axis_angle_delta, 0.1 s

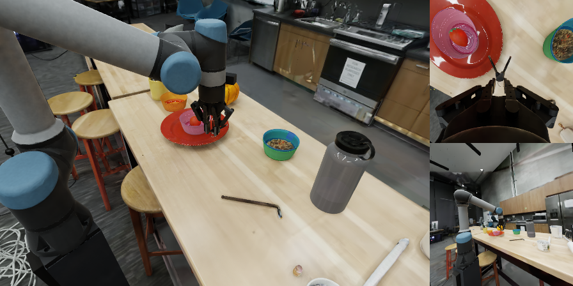R 450 -138 107, 0 0 -100, 31 -95 0, 21. Camera -4 -547 522, 60 52 -61, 66 -75 0

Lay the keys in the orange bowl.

position: 0.3 1.3 1.3; rotation: -0.06 -0.10 0.99 0.6; gripper: 0.0
